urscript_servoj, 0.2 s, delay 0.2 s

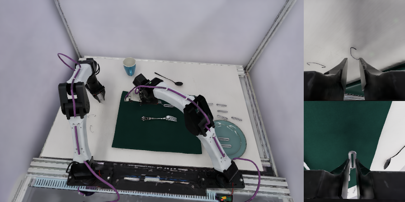R joints 44 138 120 -56 13 -47, 407 8 53, 35 4 -94, 94 -2 35, 12. L joints 5 138 117 -69 -1 -35, 434 326 27, -2 0 -100, 65 -76 -1, 24. Camera -162 28 930, 55 0 -84, 1 -100 1
servoj([0.7678, 2.4116, 2.0934, -0.9729, 0.2328, -0.8122]) # right
rq_move(219) # right
servoj([0.0913, 2.4085, 2.0392, -1.2112, -0.0114, -0.6117]) # left
rq_move(183) # left

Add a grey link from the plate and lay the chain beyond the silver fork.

servoj([0.7884, 2.4904, 2.1450, -0.9456, 0.2730, -0.7530]) # right
rq_move(240) # right
rq_move(184) # left
